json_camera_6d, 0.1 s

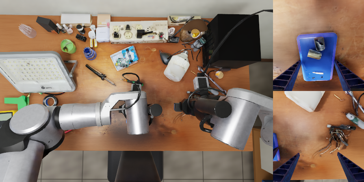R 220 56 592, -1 -7 100, 100 1 1, 95. L -5 92 695, -2 7 100, 100 6 1, 81. Camera 713, 1 -7 -100
{"right": {"position": [0.220, 0.056, 0.592], "rotation": [0.008, -0.998, -0.067, 1.000, 0.007, 0.012], "gripper": 0.095}, "left": {"position": [-0.005, 0.092, 0.695], "rotation": [0.064, -0.996, 0.068, 0.998, 0.064, 0.012], "gripper": 0.081}}

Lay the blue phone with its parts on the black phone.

{"right": {"position": [0.220, 0.056, 0.592], "rotation": [0.008, -0.998, -0.067, 1.000, 0.007, 0.012], "gripper": 0.096}, "left": {"position": [-0.005, 0.091, 0.686], "rotation": [0.064, -0.996, 0.069, 0.998, 0.065, 0.013], "gripper": 0.070}}
